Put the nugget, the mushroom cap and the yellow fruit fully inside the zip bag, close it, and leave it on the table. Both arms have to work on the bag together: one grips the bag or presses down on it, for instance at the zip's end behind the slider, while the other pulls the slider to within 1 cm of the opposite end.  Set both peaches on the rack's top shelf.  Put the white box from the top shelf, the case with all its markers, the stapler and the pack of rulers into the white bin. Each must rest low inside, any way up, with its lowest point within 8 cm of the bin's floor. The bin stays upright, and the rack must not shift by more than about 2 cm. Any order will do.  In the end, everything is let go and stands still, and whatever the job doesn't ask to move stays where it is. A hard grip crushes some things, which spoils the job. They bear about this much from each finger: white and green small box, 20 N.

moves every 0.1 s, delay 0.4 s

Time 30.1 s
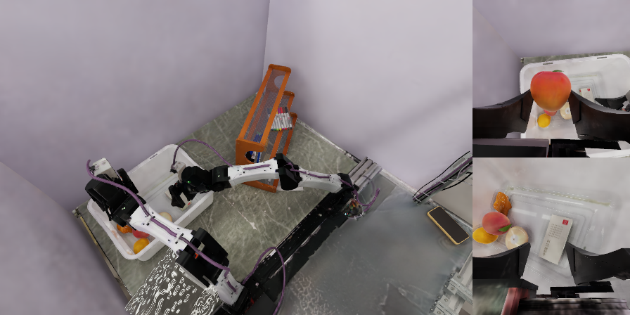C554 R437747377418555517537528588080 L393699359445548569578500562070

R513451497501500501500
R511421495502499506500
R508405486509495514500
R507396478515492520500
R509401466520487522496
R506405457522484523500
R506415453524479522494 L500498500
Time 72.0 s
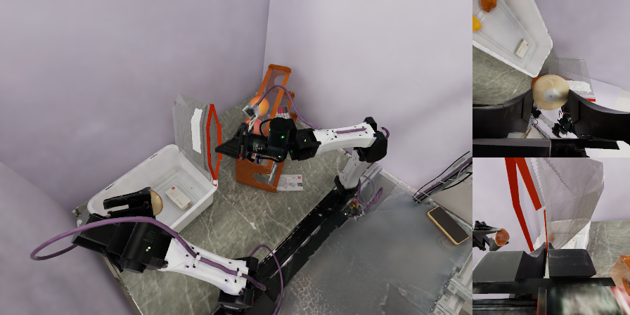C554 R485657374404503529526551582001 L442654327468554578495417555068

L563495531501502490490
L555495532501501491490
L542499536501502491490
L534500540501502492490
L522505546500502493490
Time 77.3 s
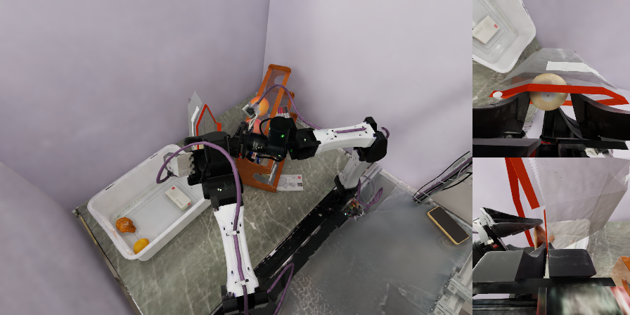C554 R485656374404501529525551582001 L476657371452548574498415553085

R501504502 L500498498
R501504501 L500498498
R501504501 L500498498
R501503501 L500498498
R500502501 L500498498
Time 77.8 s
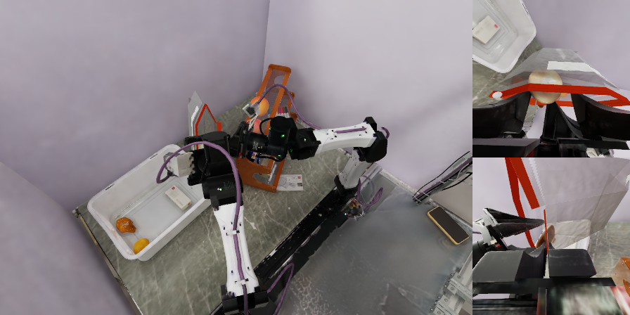C554 R485656374404501529525551582001 L476657371452548574498415553085

L501498498
L501498498
L501498498
L500498498
L500498499
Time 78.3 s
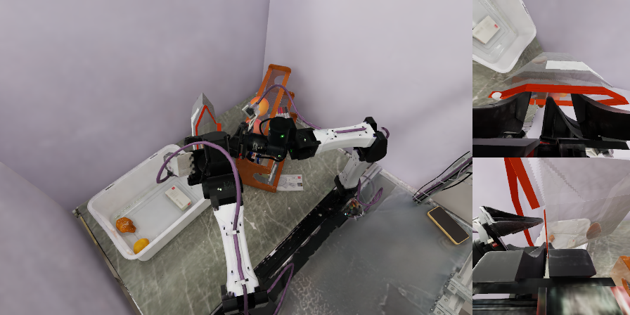C554 R485657374404503529526551582001 L476657371452548573498415553085

hold
hold
hold
hold
hold
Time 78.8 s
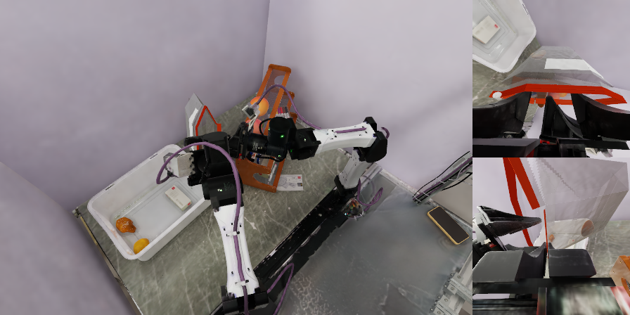C554 R485657374404503529526551582001 L476656370452547574498415553085

hold
hold
hold
hold
hold
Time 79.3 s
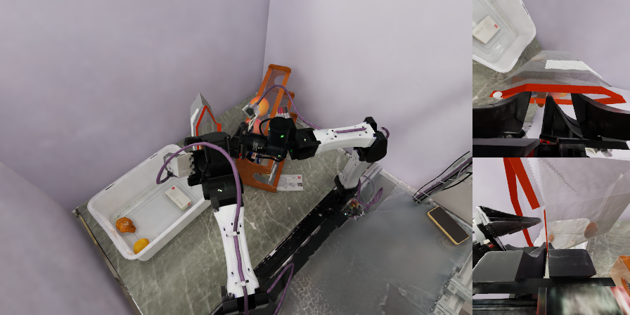C554 R485657375404503529527551582001 L476656370452547574498415553085

hold
hold
hold
hold
hold
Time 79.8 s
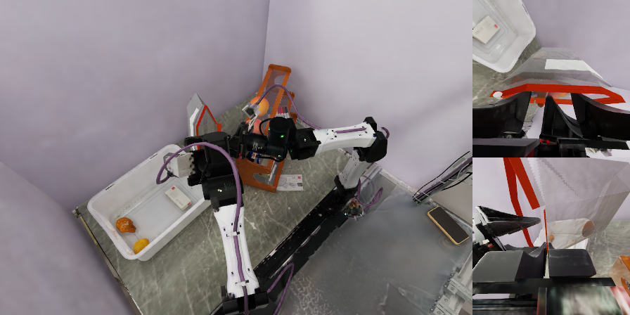C554 R485657375404503529527551582001 L476656370452547574498415553085

hold
hold
hold
hold
hold
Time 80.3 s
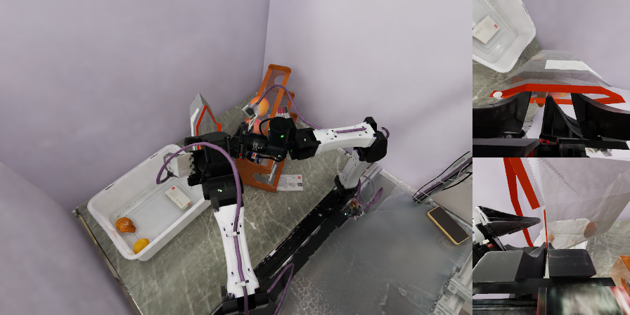C554 R485657375404503529527551582001 L476656370452547574498415553085

hold
hold
hold
hold
hold
